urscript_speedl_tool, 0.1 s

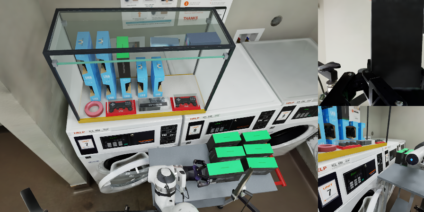R 356 1037 323, 100 7 7, -7 6 100, 60. Camera 1028, 5 81 58, 100 -7 0

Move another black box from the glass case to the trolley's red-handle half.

speedl(in_tool([0.099, -0.001, 0.084, 0.06, 0.13, -0.01]), a=5)
rq_move(198)
